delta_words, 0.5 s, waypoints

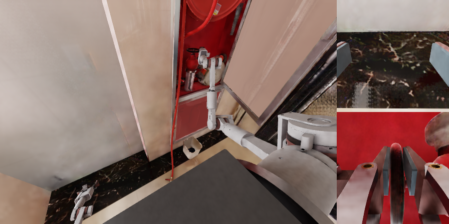R 251 198 951, 14 1 99, 0 100 -1, 14. L -634 1037 274, -36 68 64, 88 2 47, 78. Base. Head -29 41. Camera 1452, 0 66 75, 100 0 0

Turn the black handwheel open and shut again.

R left 4 near 1 cw 1 close 14 L right 0 tipaway 0 B500500499 E500500
